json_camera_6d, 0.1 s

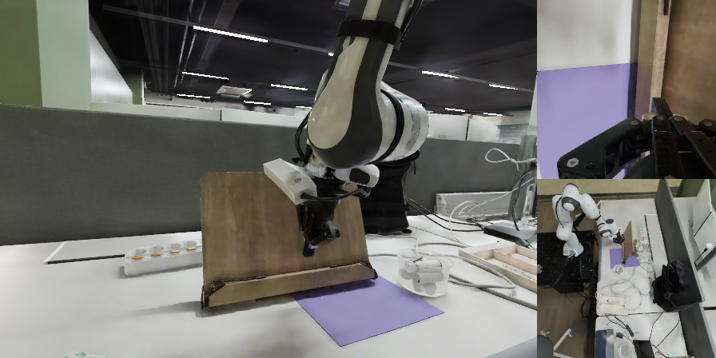R 82 146 541, -14 93 34, -35 -37 86, 0. Camera 311, 4 -99 -11
{"arm": {"position": [0.082, 0.146, 0.541], "rotation": [-0.927, 0.004, -0.376, -0.351, -0.369, 0.861], "gripper": 0.000}}

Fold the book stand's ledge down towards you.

{"arm": {"position": [0.077, 0.154, 0.551], "rotation": [-0.930, -0.002, -0.367, -0.339, -0.377, 0.862], "gripper": 0.000}}
